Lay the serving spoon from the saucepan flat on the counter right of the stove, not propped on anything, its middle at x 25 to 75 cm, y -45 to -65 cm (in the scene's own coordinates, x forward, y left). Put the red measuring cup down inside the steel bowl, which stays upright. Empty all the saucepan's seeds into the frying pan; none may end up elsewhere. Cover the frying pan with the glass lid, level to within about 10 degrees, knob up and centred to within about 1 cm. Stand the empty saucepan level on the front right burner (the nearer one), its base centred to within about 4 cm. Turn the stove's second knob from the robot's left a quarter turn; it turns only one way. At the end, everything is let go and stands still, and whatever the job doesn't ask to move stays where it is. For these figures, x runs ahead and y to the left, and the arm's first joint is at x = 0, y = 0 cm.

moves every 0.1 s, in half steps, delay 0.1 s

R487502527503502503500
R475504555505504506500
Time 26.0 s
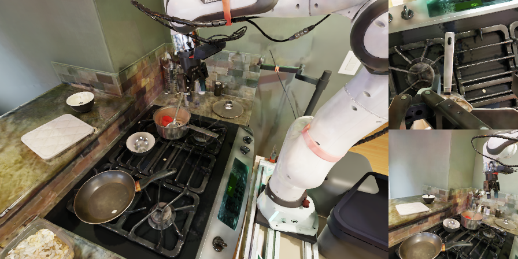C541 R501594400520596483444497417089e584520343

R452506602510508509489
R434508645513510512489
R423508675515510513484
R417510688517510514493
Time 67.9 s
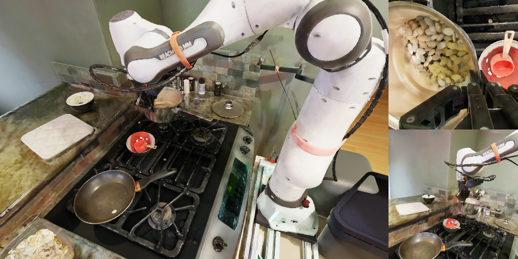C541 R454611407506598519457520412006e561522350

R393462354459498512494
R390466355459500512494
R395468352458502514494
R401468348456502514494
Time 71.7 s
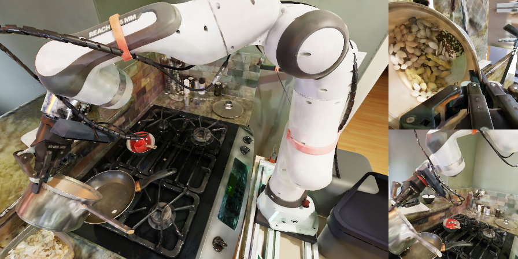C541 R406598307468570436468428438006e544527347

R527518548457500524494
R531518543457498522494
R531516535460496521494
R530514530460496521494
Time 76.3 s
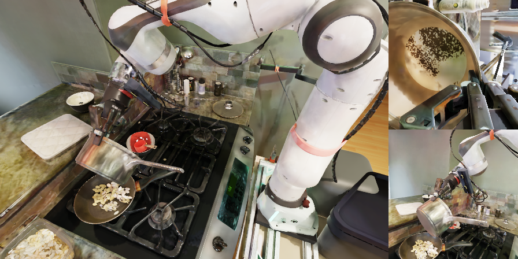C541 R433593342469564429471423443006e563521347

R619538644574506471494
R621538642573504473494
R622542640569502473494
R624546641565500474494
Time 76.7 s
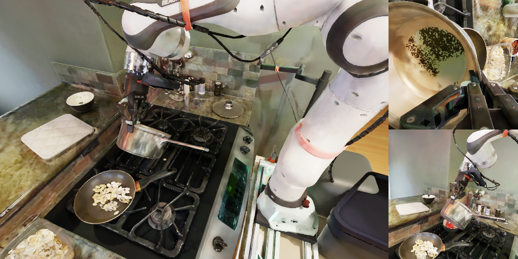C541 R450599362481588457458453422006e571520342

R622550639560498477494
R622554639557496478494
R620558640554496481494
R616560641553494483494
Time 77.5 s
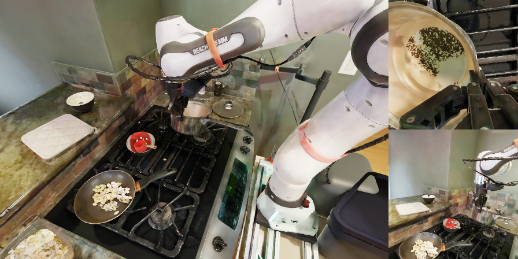C541 R486617399507600502451506413006e579520334

R569586595538488491494
R548594574531488493494
R526588552524486497494
R508582540518486497494
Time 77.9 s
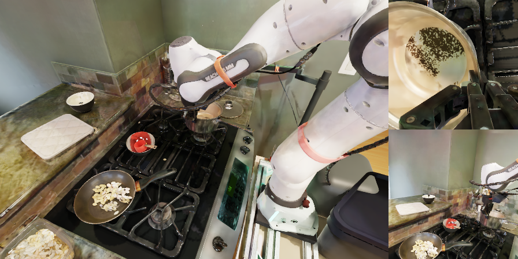C541 R498630411513598517451521416006e579520334

R493566529513486500494
R485552527513486500494
R480530523510484501494
R481514521510484501494
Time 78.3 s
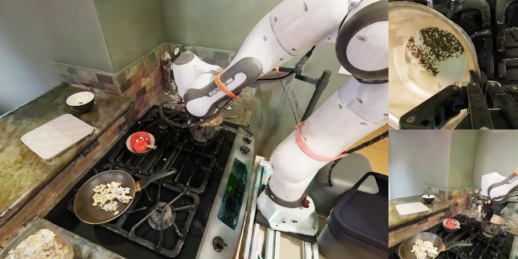C541 R501641413515597519451524416006e576520337

R481504519508484502494
R482502517508486502494
R482502517508486502494
R482504517508486502494
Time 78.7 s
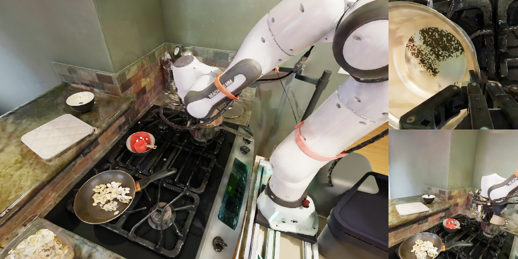C541 R500642414515597520451525416006e575520338

R485502514506486500494
R490502512504490499494
R494500506502492501494
R496498505
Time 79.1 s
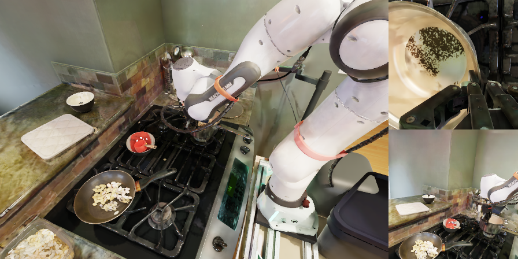C541 R499642415513596524455527415006e574520338

hold
hold
hold
hold
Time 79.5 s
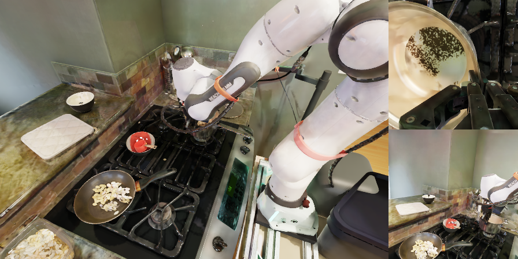C541 R498642416512596524457527414006e573520338

hold
R503498499500502500528
R501498498500502500528
R503498499500502500527
R503502497498502499518
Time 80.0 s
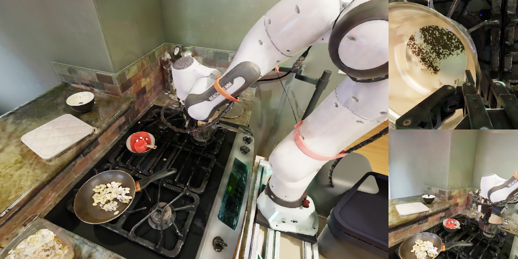C541 R498642416512596525457527414020e574520338

R506504495499502497510
R506506495
R506506495
R506506495
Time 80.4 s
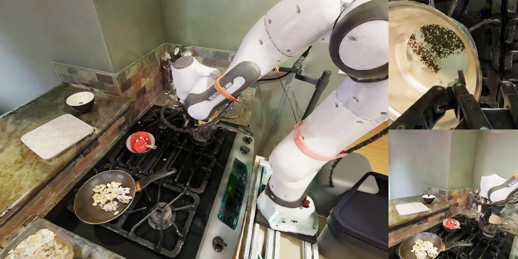C541 R498641416512596525457528414034e574520338

R506506495
R506506495
R503504497
R501504496
hold
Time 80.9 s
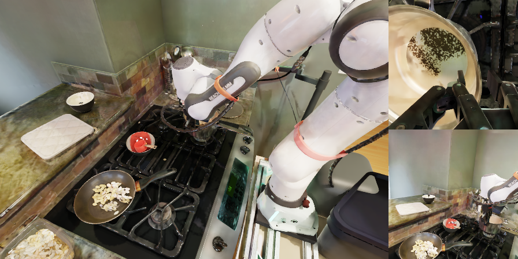C541 R499642416513596524456528414034e574520338

R494474492
R490446484
R481398475499498502500
R473354466499496504500
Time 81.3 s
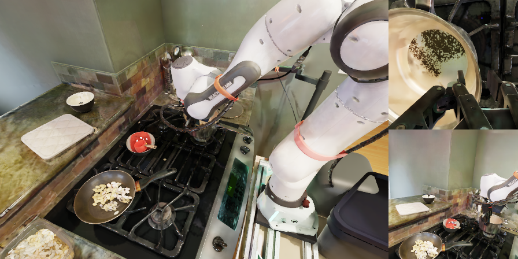C541 R499641416514596524456528415034e574520338

R440376431494486505496
R412416399490478505500
R391466372486470504492
R380500360484468503495
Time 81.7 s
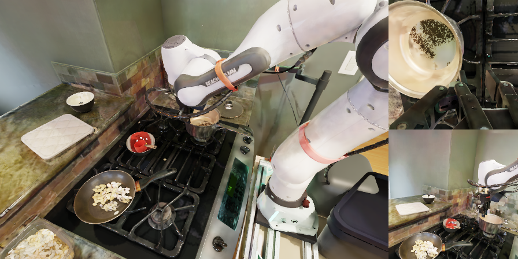C541 R492625409512596524458527413030e580520332

R374514360482468503492
R371518364480470502500
R366518366480470502493
R361518367481472500500
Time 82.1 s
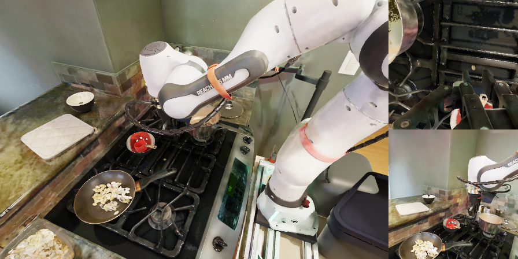C541 R474625385506598519474520406022e577520334

R357520366480472502493
R356520363479472502500
R355520361479472502493
R353520360479472502500
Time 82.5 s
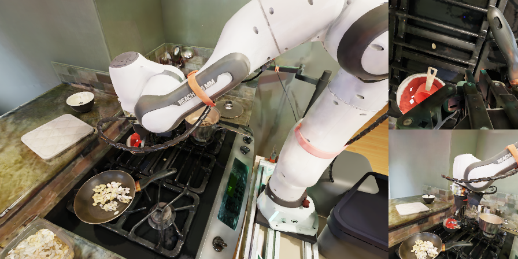C541 R457627366503599514488514402014e567520339

R353520360479474502492
R353520360479474500500
R365544376483476501494
R375568390485476500500
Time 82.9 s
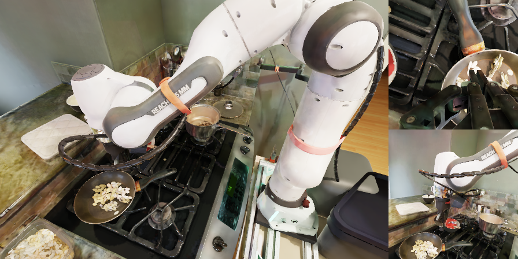C541 R441629348500600506500506400006e554523345

R409596428490484499500
R435612459492492500500
R455600482495496503500
R466578494
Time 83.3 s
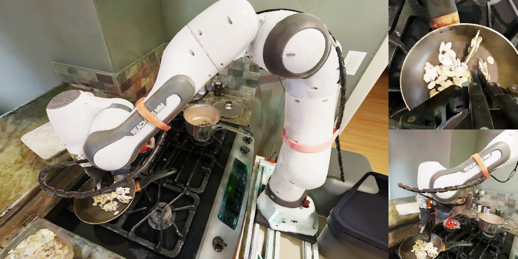C541 R430640334502600501510501400004e539529350

R472548489
R475526480500500506496
R477510468500500506514
R477502459500500506500
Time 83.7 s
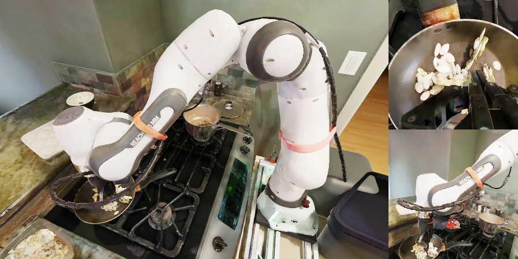C541 R428652333503600500510499401003e533533353

R478498456500500506500
R478500456500500506492
R478500456500500506486
R478500456498500506487
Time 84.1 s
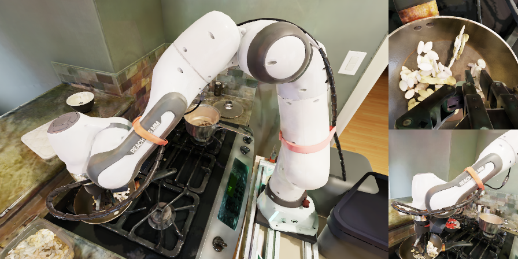C541 R428651327503600500510500401012e532534351

R481480467
R481458480498502506500
R500456515499520504500
R523456547499540502500
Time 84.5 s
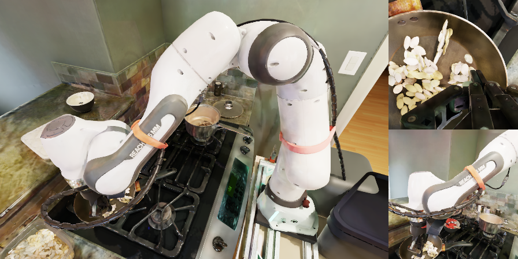C541 R427650323501600500509500400003e532533350

R548468574499556502497
R567478594499566502514
R572486591501564503500
R569490582501560504500
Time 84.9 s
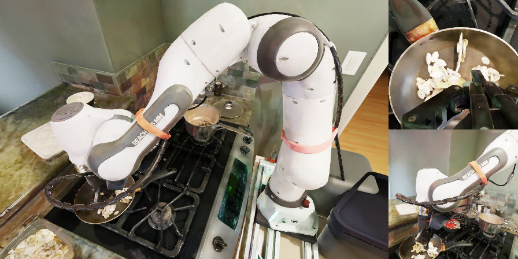C541 R430647331502600499487500401002e536531350

R548490548500540506492
R529490522500524506486
R515490505498510506488
R506490495498506506500
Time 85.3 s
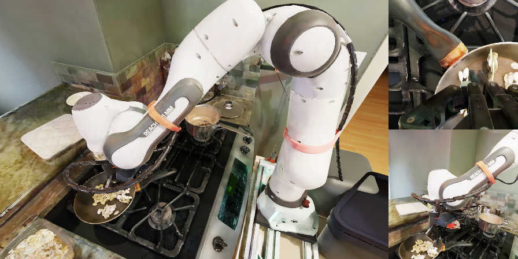C541 R438646342503600501464502407005e543527349

R501492496498504508500
R501492496498502508500
R503492499
R504494501
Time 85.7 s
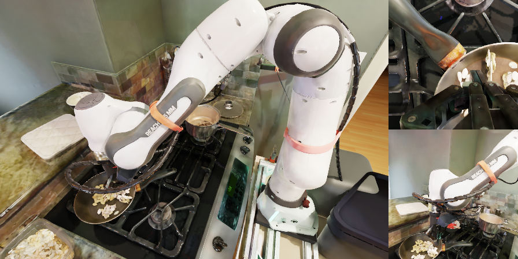C541 R438646341501600500462500407003e544527349

R501496503
hold
hold
hold
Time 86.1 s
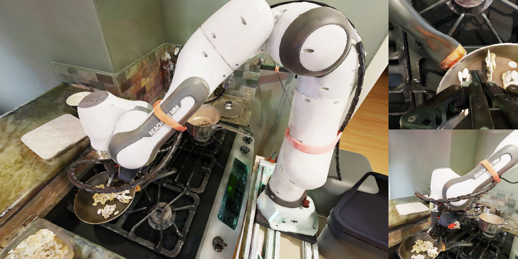C541 R438645341500600500462500408003e546526348

hold
hold
hold
hold
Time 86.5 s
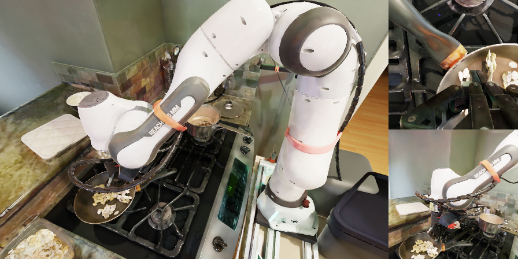C541 R438645341500600500462500407003e546526348

hold
hold
hold
hold
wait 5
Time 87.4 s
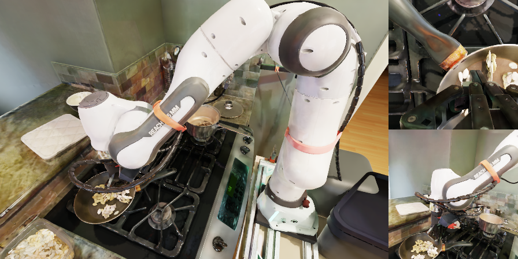C541 R439645341500600500463500407003e546526348

R496498499
R496498499
hold
hold
hold
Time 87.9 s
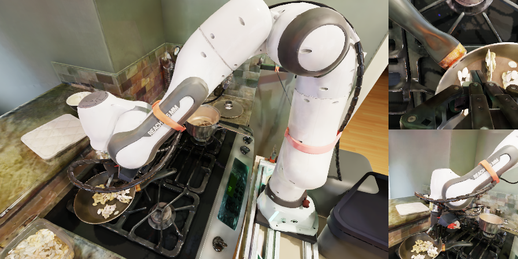C541 R438645341500600499463499407003e545526348

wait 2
R499516496
R496530492
R494542492
R494550492
R490538484
R486524479
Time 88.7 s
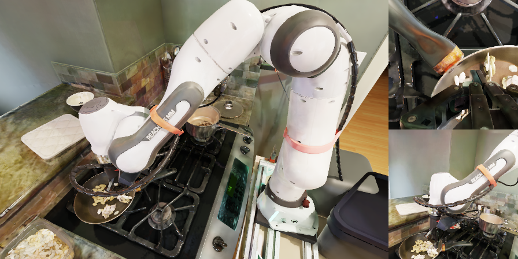C541 R437650340500600498463498407003e542528349

R482510471
R477500466506502502497
R475498465506502502514
R475500465506502500500
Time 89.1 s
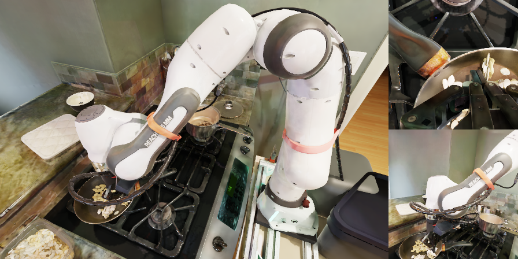C541 R436653336500600497463498407003e540529350

R477502468504502499500
R478502468505504497493
R480502469505504497486
R482502469505502497488
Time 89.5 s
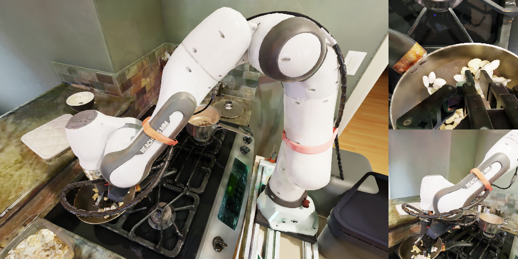C541 R432652330499600497464497407015e537530349

R486480477508502496500
R492460485508502496500
R497438497508502496500
R503426505507502498500
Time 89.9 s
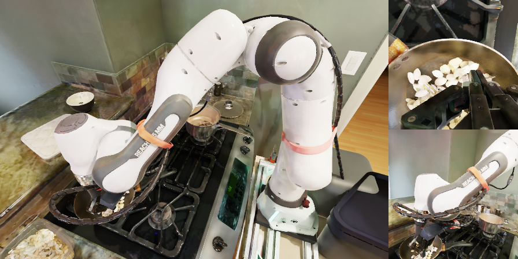C541 R429651325499600497464497407003e535532348

R510440509505504497497
R517456507505504497514
R522474505504502495500
R522484505504502495500
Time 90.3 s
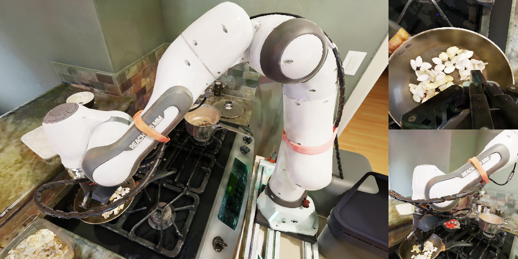C541 R427644325498600498463497407002e536531348

R520488504504502495492
R518488503503502497486
R516488503503502499488
R512490502
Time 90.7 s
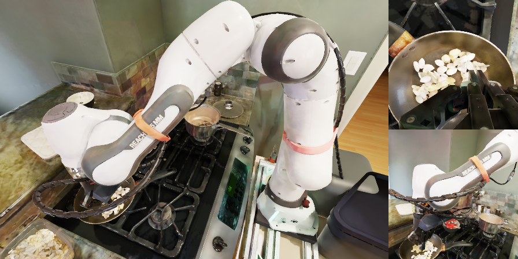C541 R428643325500600499463499407005e537530347

R510494501
R508500502
R508504502
R506506502
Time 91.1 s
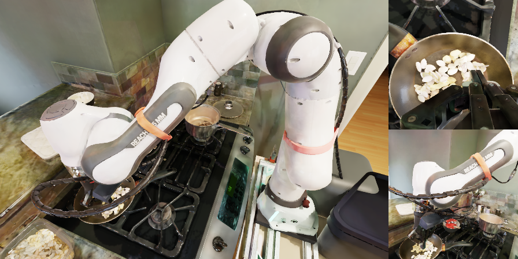C541 R429642325500600500463500407003e538530347

R501504503
hold
R496500501
R494500498
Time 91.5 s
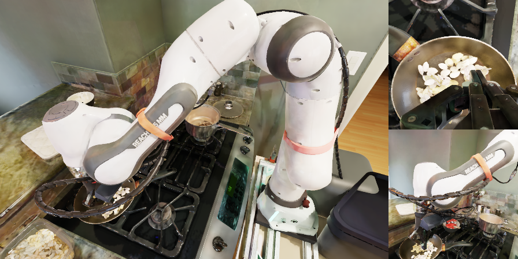C541 R430642326501600500462500407003e538529347

R495500496
R495500496
R494500498
R496500499
hold
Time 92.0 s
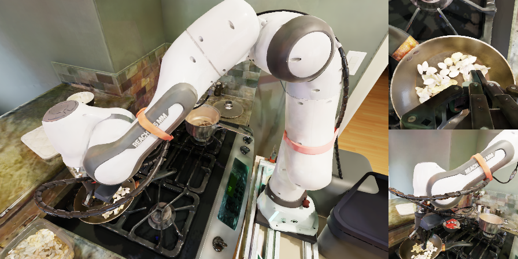C541 R430642326500600500462500407003e539529347

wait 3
R514488521
R527474540501502498497
R553446577499502497514
R576424605499502496500
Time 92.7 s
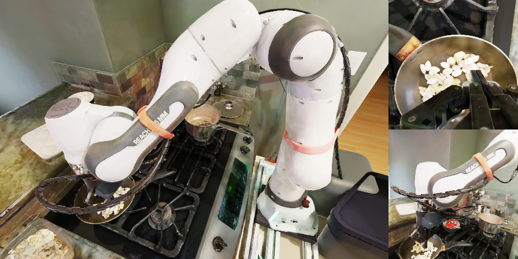C541 R431641328500600499461499408003e541528347

R600412629
R617408643502502494494
R626422646502500494492
R633436646500500494494
